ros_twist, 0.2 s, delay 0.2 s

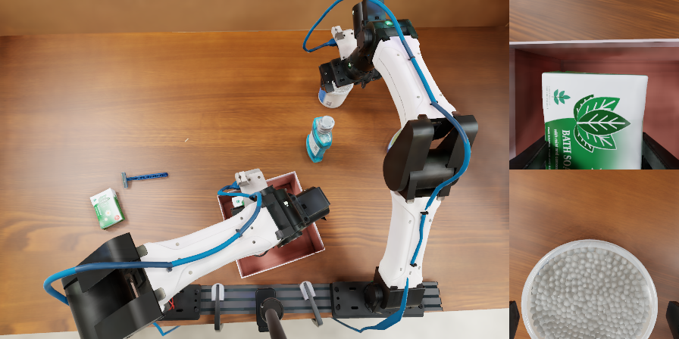R 527 -204 88, 27 7 -96, 29 -96 1, 96. L 182 36 86, 28 25 -93, 30 -94 -16, 51. Camera 64 29 787, 30 -1 -95, -1 -100 0

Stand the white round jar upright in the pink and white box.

right_twist: {linear: {x: 0.012, y: 0.003, z: -0.030}, angular: {x: 0.03, y: 0.02, z: 0.01}}
right_gripper: {position: 0.096}
left_twist: {linear: {x: 0.009, y: -0.009, z: -0.070}, angular: {x: 0.00, y: 0.00, z: 0.00}}
left_gripper: {position: 0.037}
